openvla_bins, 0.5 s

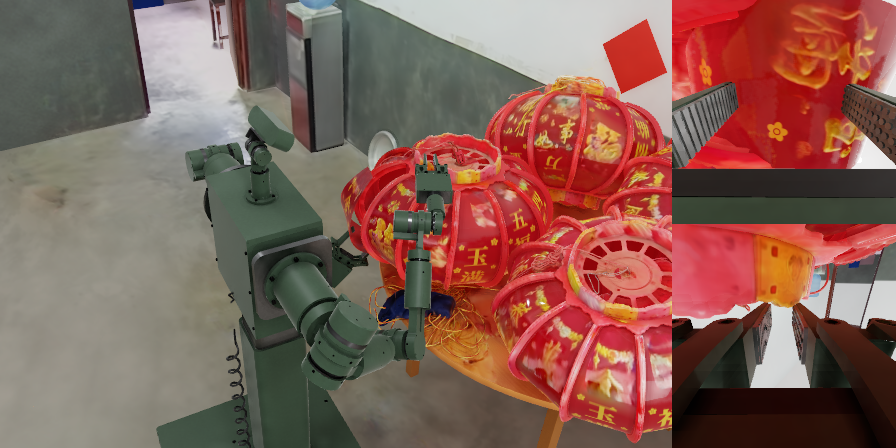R 272 -186 1805, 7 -54 84, -100 -2 7, 20. L 94 36 2001, 64 -68 -36, -76 -49 -42, 85. Base. Head 0 34. Camera 1298, 0 -83 -56

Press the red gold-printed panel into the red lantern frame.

126 121 116 128 128 128 60 128 128 128 128 128 128 254 128 128 128 128 128
